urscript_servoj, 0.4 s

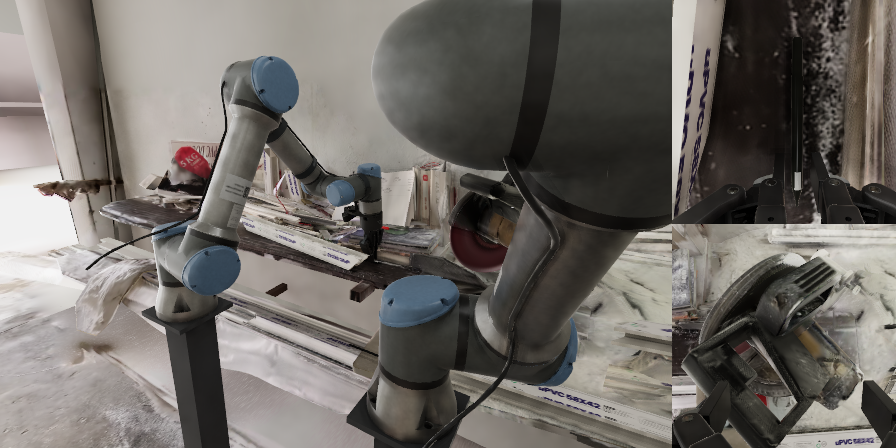R joints -73 -54 -112 -76 82 15, 377 -374 431, 49 0 -87, -2 -100 -2, 88. L joints -103 -116 -110 -37 92 -105, 545 54 23, 12 1 -99, 99 1 12, 20. Camera -496 -484 501, 80 53 -29, 55 -84 0
servoj([-1.2813, -0.9430, -1.9508, -1.3222, 1.4352, 0.2676]) # right
rq_move(0) # right
servoj([-1.8015, -2.0235, -1.9254, -0.6469, 1.6076, -1.8254]) # left
rq_move(197) # left

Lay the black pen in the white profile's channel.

servoj([-1.8013, -2.0351, -1.9268, -0.6346, 1.6066, -1.8255]) # left
rq_move(196) # left
